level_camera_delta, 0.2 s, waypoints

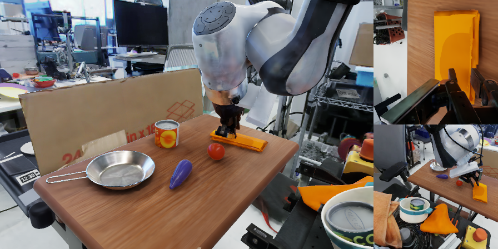R 145 252 596, 30 78 54, -39 62 -68, 25. Camera 300, 2 38 93, 100 -6 0

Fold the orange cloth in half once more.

R496452489480499510515
